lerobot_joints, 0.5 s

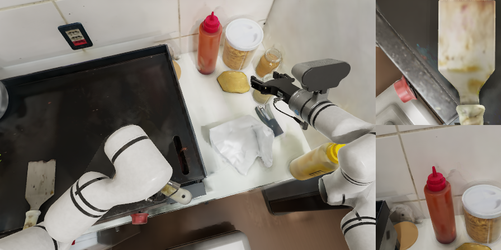R joints 50 99 -59 -114 -156 -110 200, 510 -251 324, 80 6 -59, 0 -99 -11, 62. L joints -91 -77 115 75 86 112 -297, 323 89 250, -1 0 -100, 76 -65 0, 29. Camera 233 45 893, 34 -10 -94, -27 -96 0
{"right_j1.pos": 49.5, "right_j2.pos": 99.0, "right_j3.pos": -58.8, "right_j4.pos": -114.0, "right_j5.pos": -156.0, "right_j6.pos": -109.9, "right_j7.pos": 199.7, "right_grip.pos": 100, "left_j1.pos": -90.6, "left_j2.pos": -77.1, "left_j3.pos": 115.2, "left_j4.pos": 75.1, "left_j5.pos": 85.8, "left_j6.pos": 111.9, "left_j7.pos": -297.3, "left_grip.pos": 47}

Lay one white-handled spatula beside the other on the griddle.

{"right_j1.pos": 68.2, "right_j2.pos": 78.8, "right_j3.pos": -63.8, "right_j4.pos": -87.0, "right_j5.pos": -146.1, "right_j6.pos": -127.3, "right_j7.pos": 218.3, "right_grip.pos": 100, "left_j1.pos": -79.2, "left_j2.pos": -65.6, "left_j3.pos": 113.9, "left_j4.pos": 82.7, "left_j5.pos": 82.4, "left_j6.pos": 111.3, "left_j7.pos": -271.4, "left_grip.pos": 20}
